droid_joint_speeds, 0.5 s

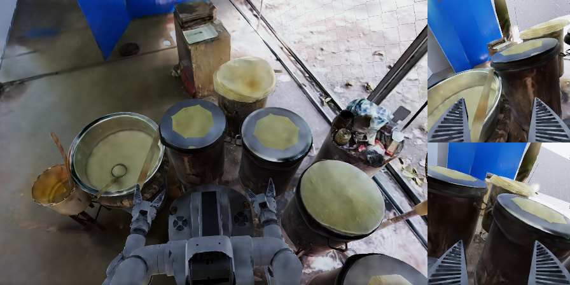R joints -155 5 5 -167 -21 -23 16, 365 -259 377, 93 -1 -36, 11 -94 31, 119. L joints 174 35 -34 -165 -25 12 20, 364 280 406, 94 -6 -33, -16 -94 -30, 119. Camera -132 -21 1504, 56 -2 -83, -6 -100 -2

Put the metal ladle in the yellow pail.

[0.00, 0.00, 0.00, 0.00, 0.00, 0.00, 0.00, 0.01, -0.16, -0.43, -0.78, 0.78, 0.16, -0.72, -1.38, 0.18]
